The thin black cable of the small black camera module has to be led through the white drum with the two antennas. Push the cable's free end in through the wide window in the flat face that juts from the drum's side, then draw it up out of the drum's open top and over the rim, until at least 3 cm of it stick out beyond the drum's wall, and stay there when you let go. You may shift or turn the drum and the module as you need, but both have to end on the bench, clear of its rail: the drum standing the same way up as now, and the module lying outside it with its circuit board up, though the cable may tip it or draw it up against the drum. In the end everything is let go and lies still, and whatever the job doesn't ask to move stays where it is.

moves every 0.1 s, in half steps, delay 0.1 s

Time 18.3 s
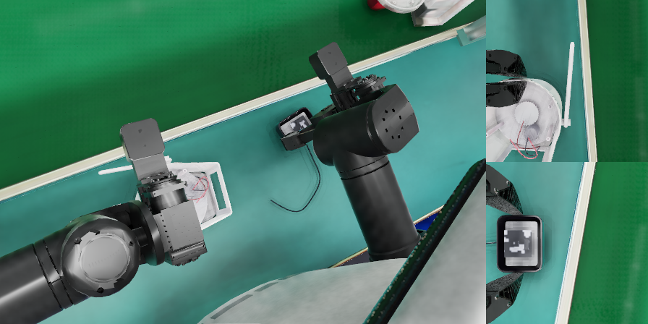C569 R600711306492599511583501556083e615636228 L520695261496599513594500533004e449616213

R502502507 L501504504
R504504509 L500508506
R504508507 L501510504
R504504507 L500506506e496488517
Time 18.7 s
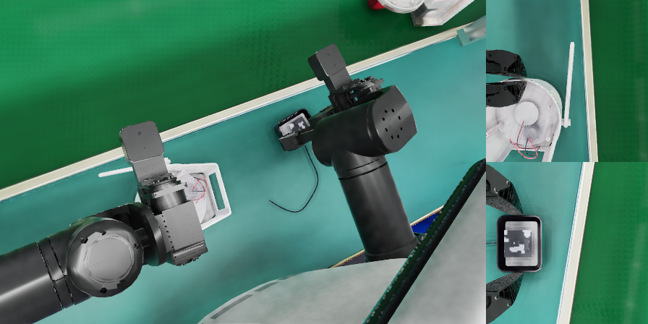C569 R600712306492599511583501556083e614636227 L520696261495599513594500533004e448614215

R502502507 L501506504e495484521
R504504507 L501508502
R504504507e508500508 L501508502
R504502507e510500509 L501506502
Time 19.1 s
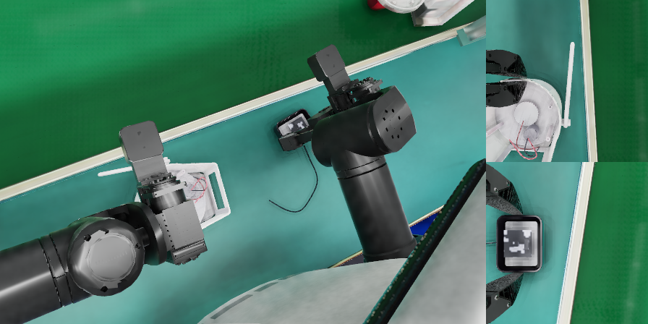C569 R599713306491599511583501556083e613636227 L520697261495599513594500533004e448613217

R505500505 L501506502
R505500505 L501506502
R505500505 L501506502
R505500505 L501506502
R505500505 L501506502
R505500505 L501506502
R505500505 L501506502
R505500505 L501506502
R505500505 L501506502
R505500505 L501506502
R505500505 L501506502
R505500505500498498514 L501506502500500498527
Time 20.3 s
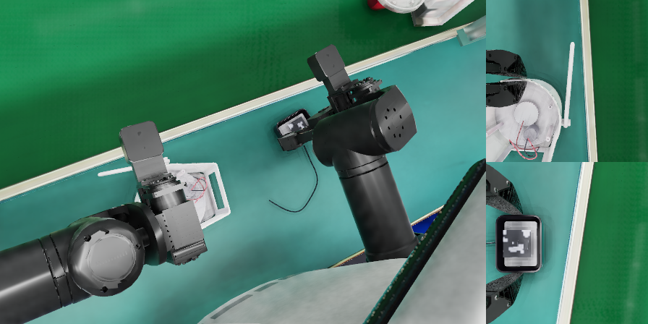C569 R599713307491599511583501556083e614636228 L520697261495599513594501533004e448613217

R505500505500498498511 L501506502500500498527
R505498505500500498509 L500502502500500500522
R500496506500500498505 L500502502500500500509
R501498504
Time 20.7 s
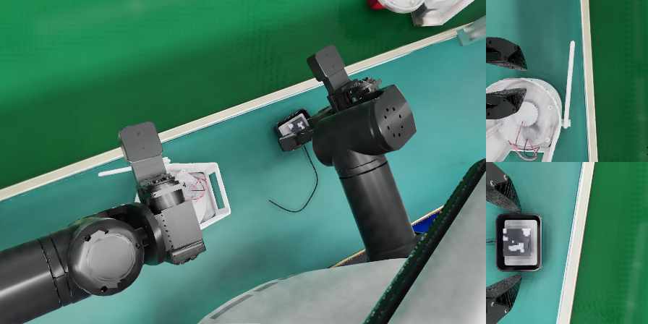C569 R600713307492599511583500556092e615636228 L520698261495599513594500533028e448613217

hold
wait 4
R500466500 L500464500
R500432498 L500428500
R498432491502490499494 L499418510504504499500
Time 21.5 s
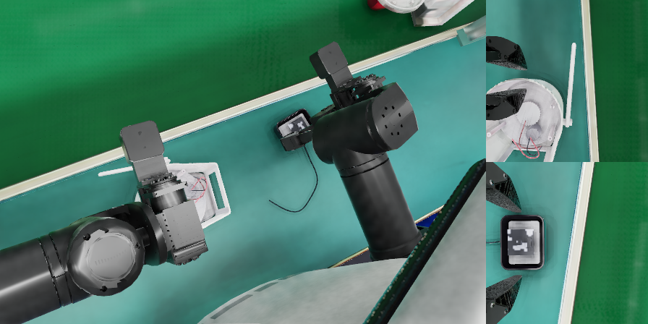C569 R600708306492599510583501555092e617636229 L520694261495599512594500533029e447612218

R494450474500482498494 L495430513504508499500
R496476443497472497482 L494458509505520497500e472452522
R497492429495466495485 L496480509509532496500e468444521
R496498418494462492476e523480427 L489492503509536498500
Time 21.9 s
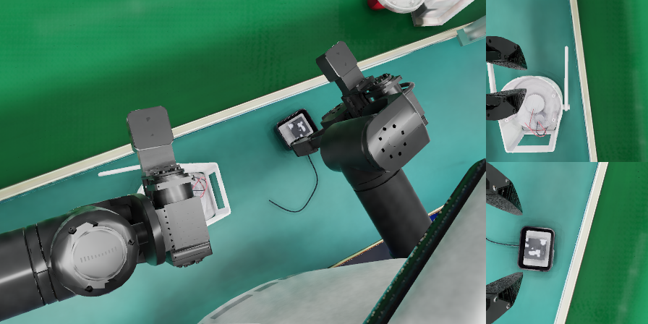C569 R599699299493599509572499569078e627633227 L520682263500599517598496519029e442605220

R496498418496462493482e521476427 L492492500507536498500
R496502443494480499488 L493494502504522499500
R500502444495478497483 L493494504507522498500
R497498437497468495486 L495494503507530496500
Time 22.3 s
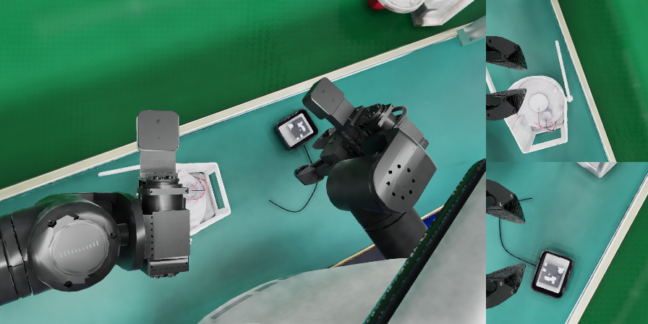C569 R599699288495600506557498582059e632629217 L520681263507598520600493498029e439598222

R496500443497476497489 L491496502504520499500e486470507
R498500444495476497483 L493494504504520499500e490472508
R497498437495470495486 L495494503507528498500
R499500448497478497489 L493496504506520500500
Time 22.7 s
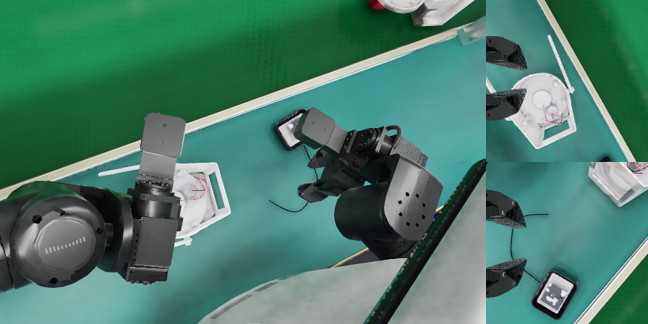C569 R598698276498600502539499592039e638624211 L520680263513597522597491479029e436593223

R497500454497482497483 L493496502504518499500
R499498456497480497486 L498496501505520497500
R498500452497478497489 L493496504504518499500
R499500463497484497500 L493498502502514499500
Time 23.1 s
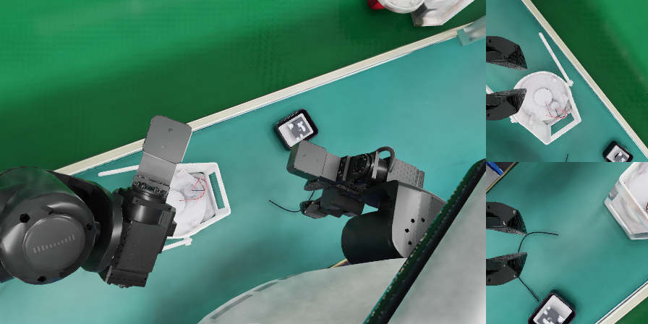C569 R598698269499600501528500596025e642620208 L520679264517596523594491468029e435590223

R498500477498492500500 L493498504505522497500
R498500491 L492496506509532498500
L490494506509534498500
L493492504507534496500
